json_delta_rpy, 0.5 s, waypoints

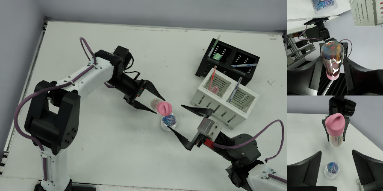R 248 -49 178, 49 87 7, 82 -49 29, 76. L 298 19 154, -31 -82 -48, 82 -49 29, 45. Camera 20 51 845, 41 2 -91, 6 -100 1

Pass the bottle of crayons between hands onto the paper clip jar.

{"right": {"position": {"x": 33.7, "y": 59.3, "z": 12.0}, "rotation": {"roll": -0.8, "pitch": -0.3, "yaw": 0.0}, "grip": 0.87}, "left": {"position": {"x": 1.1, "y": 0.0, "z": -2.6}, "rotation": {"roll": 0.4, "pitch": 0.0, "yaw": 0.0}, "grip": 0.00}}
